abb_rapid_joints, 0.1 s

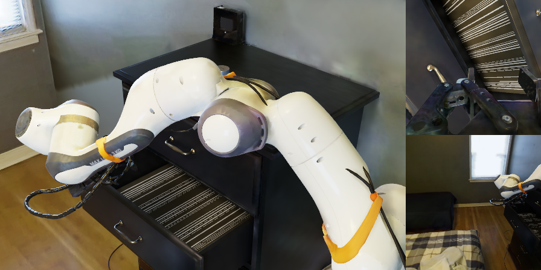R joints 14 45 12 -74 -47 91 64, 671 92 -120, -4 -69 -72, 46 63 -63, 62. Camera -290 695 678, 63 -58 -52, -68 -74 0
MoveAbsJ [13.8,44.6,12.0,-73.6,-47.2,91.3,64.3], vmax, fine, tool0;
g_MoveTo 61.6;

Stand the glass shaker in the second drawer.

MoveAbsJ [6.3,30.7,13.0,-82.9,-37.7,95.7,69.4], vmax, fine, tool0;
g_MoveTo 69.9;
